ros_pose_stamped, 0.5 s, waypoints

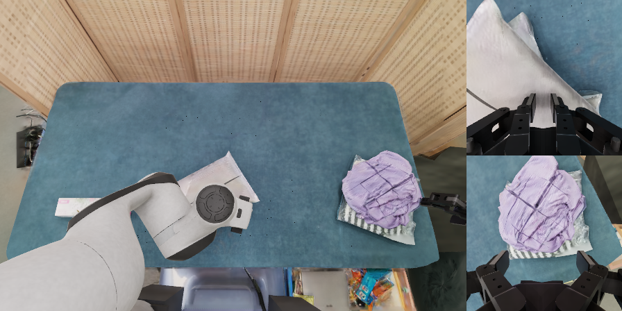R 365 -521 230, 22 14 -97, -37 -90 -22, 85. L 340 50 95, 11 8 -99, -98 16 -10, 21. Camera 225 -13 873, 36 3 -93, 8 -100 0
right_pose: {position: {x: 0.3653, y: -0.5211, z: 0.2302}, orientation: {x: -0.971, y: 0.200, z: -0.093, w: 0.093}}
right_gripper: {position: 0.0850}
left_pose: {position: {x: 0.3404, y: 0.0505, z: 0.0947}, orientation: {x: -0.647, y: 0.760, z: -0.006, w: 0.068}}
left_gripper: {position: 0.0211}

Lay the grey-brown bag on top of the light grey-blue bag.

right_pose: {position: {x: 0.3653, y: -0.5213, z: 0.2304}, orientation: {x: -0.971, y: 0.199, z: -0.093, w: 0.093}}
right_gripper: {position: 0.0848}
left_pose: {position: {x: 0.3399, y: 0.0525, z: 0.1411}, orientation: {x: -0.647, y: 0.760, z: -0.006, w: 0.067}}
left_gripper: {position: 0.0353}
